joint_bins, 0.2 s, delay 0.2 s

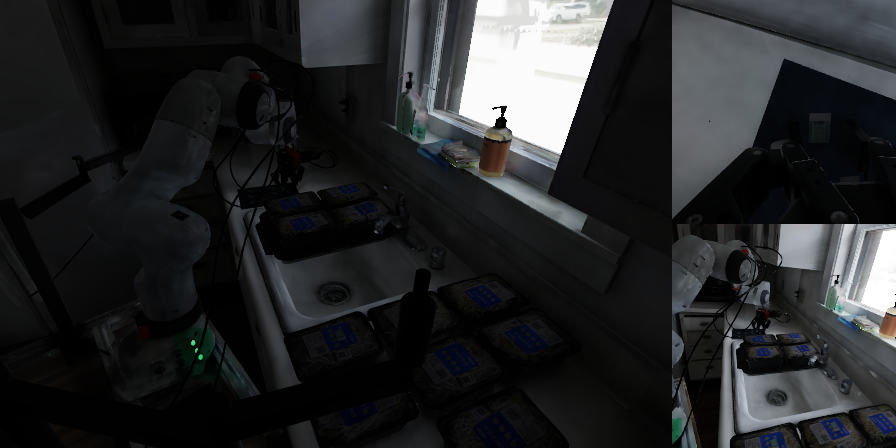R joints 27 43 12 -87 -12 129 -46, 570 424 29, 0 0 -100, -100 0 0, 37. Camera -92 -675 673, 54 66 -53, 78 -63 0

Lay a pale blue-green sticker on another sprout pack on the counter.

128 130 128 129 127 129 128 107
